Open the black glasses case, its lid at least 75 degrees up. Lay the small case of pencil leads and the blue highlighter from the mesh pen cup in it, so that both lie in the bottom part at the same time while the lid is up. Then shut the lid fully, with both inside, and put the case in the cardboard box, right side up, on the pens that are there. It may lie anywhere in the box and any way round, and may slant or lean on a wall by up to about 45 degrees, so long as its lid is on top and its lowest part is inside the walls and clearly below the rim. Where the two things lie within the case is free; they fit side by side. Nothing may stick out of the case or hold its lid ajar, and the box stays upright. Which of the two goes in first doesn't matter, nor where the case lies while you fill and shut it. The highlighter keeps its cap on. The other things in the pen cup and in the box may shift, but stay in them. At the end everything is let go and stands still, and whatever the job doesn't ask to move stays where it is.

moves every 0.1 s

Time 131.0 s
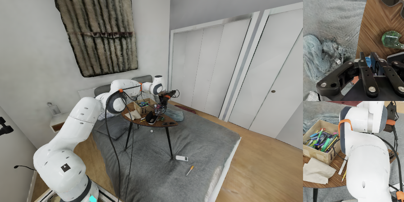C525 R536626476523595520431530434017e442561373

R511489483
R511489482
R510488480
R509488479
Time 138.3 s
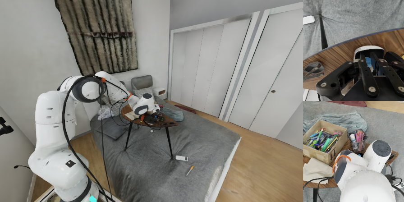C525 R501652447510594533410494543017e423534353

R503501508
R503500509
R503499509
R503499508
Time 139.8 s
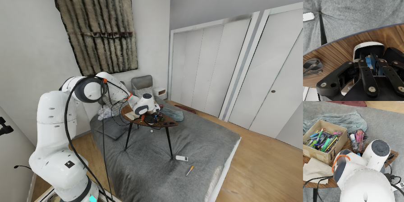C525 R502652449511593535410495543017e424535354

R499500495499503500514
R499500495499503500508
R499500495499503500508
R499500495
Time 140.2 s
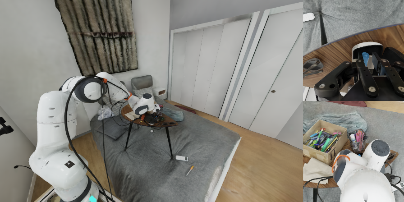C525 R502652449511593534410495543025e424535354

R498500495
R497500496
R497500497
R497499498
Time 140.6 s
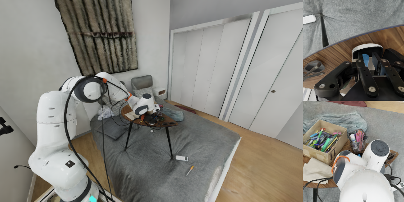C525 R502653448512594533411495545025e423535354

R498498499
R499498499
R498492498
R498486497
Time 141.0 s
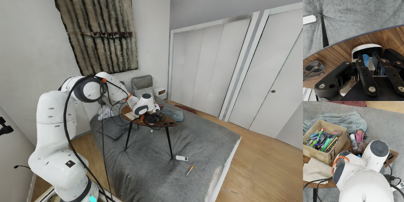C525 R502652448512593533411496545025e423534353

R495471495502498499500
R491459494502497498500
R480452498503495494511
R470449503504494490511
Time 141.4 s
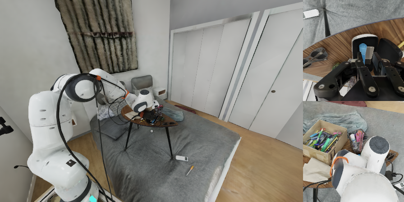C525 R501641448517592536410500543032e420531348

R465465511502495489514
R466481515500497490506
R472496516498498491505
R482502514498500492500
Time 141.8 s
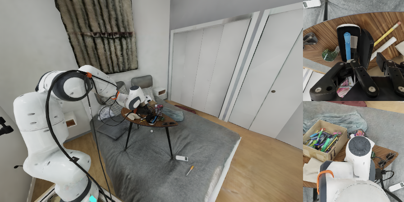C525 R490634453525590536408510539042e415528342

R493508510498500495500
R501510507499501497500
R507512506
R509513506
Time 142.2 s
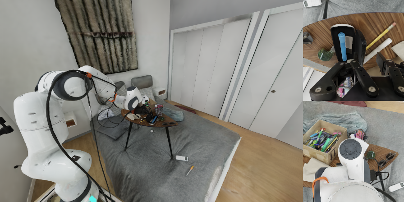C525 R487636455527589536409512539042e414528344

R508514507
R507514508
R507514509
R506511508
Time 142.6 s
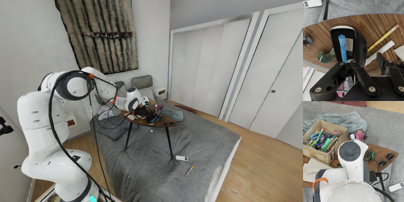C525 R488639455528589535409513539042e414529346

R505508508
R505505508
R505503508
R505503508
R505503508
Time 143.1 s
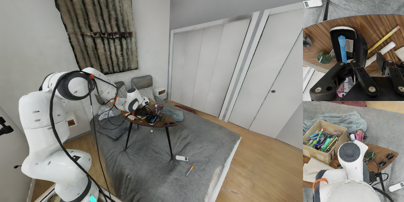C525 R488640455529589535409514539042e414529347

R504503508
R504502507
R503501505
R503500503
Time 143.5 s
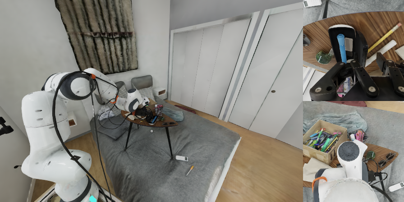C525 R489640457529589535409513540042e414530348

R502499500
R501499499
R500499498
R499499498
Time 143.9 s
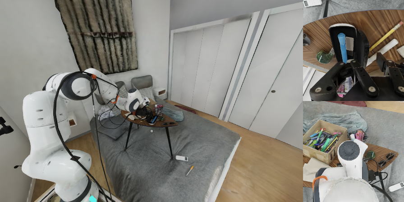C525 R489640457529589535409513540042e415530349

R499499498
R499499498
R499499498
R499499498
R499499498
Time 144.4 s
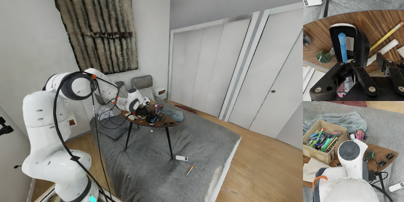C525 R489640457529589535409514540042e415530349

R498499499
R498499499500500500460
R498499499500500500460
R499499498500500500460
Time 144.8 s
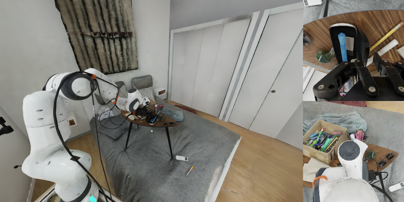C525 R489640457529589535409514539024e415530349

R499499498500500500471
R499499498500500500481
R499500498500500500490
R499500498500500500490
R499500498500500500490
R499500498
hold
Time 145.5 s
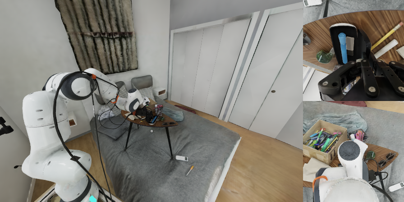C525 R489640457529589535409514539010e415530349

hold
hold
R501499500501500502490
R502498500502500505490
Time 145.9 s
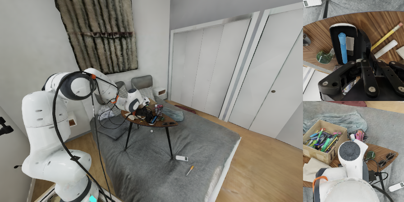C525 R489640457528589536409513540010e415530348

R505497499504499511490
R508496498505499515490
R510496497506499519490
R511496498506499521490
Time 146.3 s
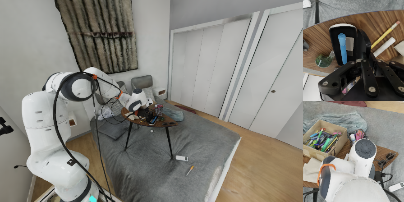C525 R491639455515590541408497540010e418529346

R511497500507499522490
R512498502508499523490
R512500504509499524490
R513502506509499524490
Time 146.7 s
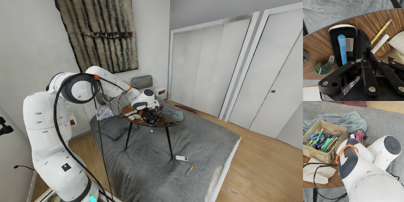C525 R493637451495587549412473539010e422530344

R515505508509499524490
R516508510509499524490
R513509512507499518490
R513510512506500516490
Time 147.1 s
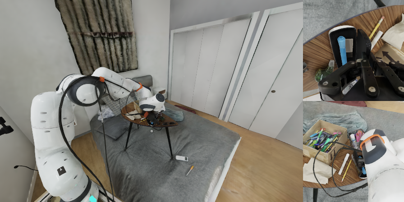C525 R496637450478580556419452535010e429532344

R511510512506500516490
R511509512506500516490
R513509510506499517490
R514509509507499518490
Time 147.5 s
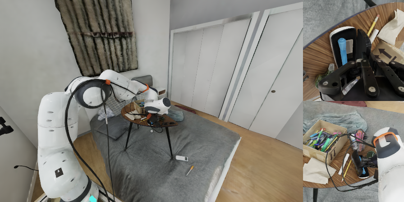C525 R497637450468573560426441533010e433535346

R514509509506500517490
R512509510505500512490
R509509510503500507490
R506507511502500504490
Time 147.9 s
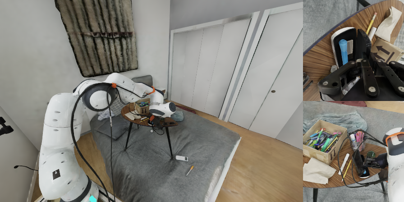C525 R499638450460566564434431529010e439538347

R504506511501500503490
R504505510501500503490
R504505509501500503490
R504506507
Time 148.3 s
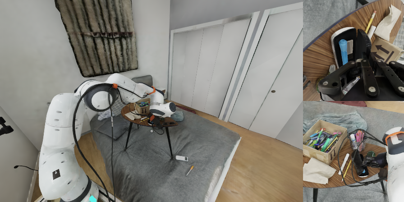C525 R499638451459565564434430529010e440539348

R504505505
R503504502
R502501501
hold
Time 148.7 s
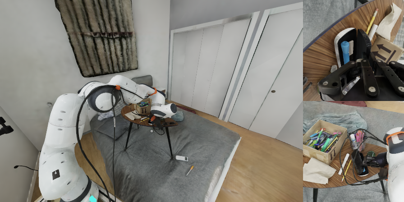C525 R501640452458564564435429528010e442541349

R499498499
R499499499
R498499498
R498499498
R498499498
R498499498
R498499498
R498499498
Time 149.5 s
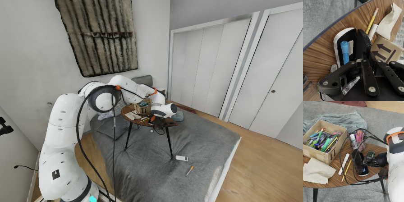C525 R501640453458564564435429528010e442541349

R503504496498500497514
R507508495497500493507
R512513493496499490524
R515517491495499486516
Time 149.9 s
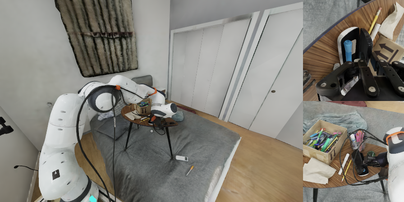C525 R503641452460566564433432529023e442541350

R515518492494498481530
R513519493492498478519
R507515495490497475526
R502511495489497473520
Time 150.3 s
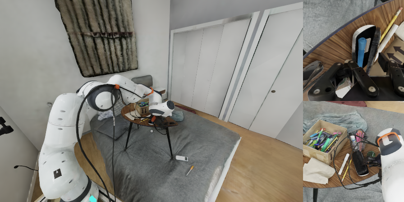C525 R507646452473577558422447534054e439540351

R496505495488497473520
R491500494487498474511
R490498493487499476519
R490497493488500478510
